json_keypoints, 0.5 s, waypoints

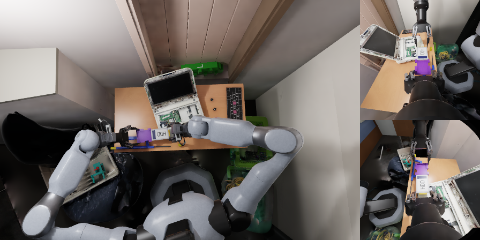R 406 -48 86, 15 48 -86, 98 -22 5, 60. L 438 104 86, -9 -65 -76, -98 20 -5, 71. Camera 284 -81 1363, 13 -4 -99, -31 -95 0
{"right": {"points": [387.7, -105.9, 189.9, 366.8, -39.7, 84.2, 444.3, -56.9, 88.0]}, "left": {"points": [449.6, 181.9, 176.3, 393.8, 113.4, 83.1, 483.1, 94.9, 88.1]}}

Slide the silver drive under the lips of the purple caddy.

{"right": {"points": [388.8, -99.6, 189.5, 387.6, -38.0, 84.7, 425.4, -46.3, 86.6]}, "left": {"points": [447.5, 175.3, 175.9, 411.3, 102.6, 84.1, 460.3, 92.3, 86.6]}}
